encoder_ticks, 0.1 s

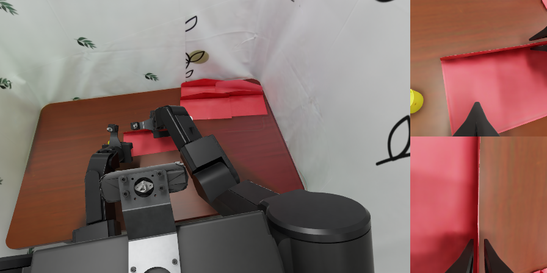R joints -38 -14 13 -55 57 62 27, 557 41 31, 44 23 -87, 89 0 45, 10. L joints 9 1 6 87 9 -19 -50, 487 156 36, 70 -28 -66, -26 -96 13, 0. Camera -17 -46 818, 53 -10 -84, -18 -98 0
1616,1893,2194,1424,2695,2754,2361,10,2147,2055,2112,3034,2145,1827,1480,0

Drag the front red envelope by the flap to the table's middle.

1605,1901,2218,1434,2640,2742,2389,40,2137,2040,2100,2996,2142,1828,1517,0
